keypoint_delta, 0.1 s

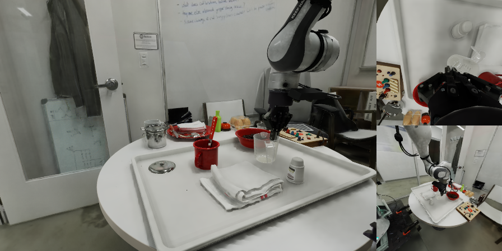R 289 223 614, -7 100 -2, -88 -7 -46, 4. Camera 319, -1 26 96, 100 3 0

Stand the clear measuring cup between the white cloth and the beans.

R497510514491500501499500505
